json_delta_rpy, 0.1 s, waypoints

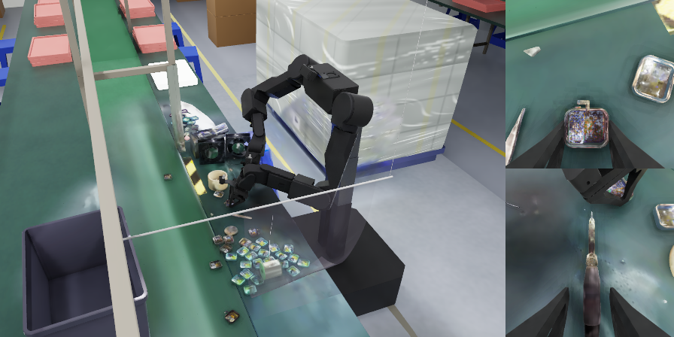R 324 -65 20, 41 55 -72, 80 -60 0, 41. L 441 32 14, 48 -13 -87, -26 -96 0, 42. Camera 869 1485 1225, -28 -78 -56, -94 34 0

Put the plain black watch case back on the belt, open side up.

{"right": {"position": {"x": -1.4, "y": -2.0, "z": 15.8}, "rotation": {"roll": 0.1, "pitch": -0.2, "yaw": -0.5}, "grip": 0.42}, "left": {"position": {"x": 0.8, "y": 0.9, "z": 2.2}, "rotation": {"roll": -0.3, "pitch": -0.3, "yaw": -0.3}, "grip": 0.30}}
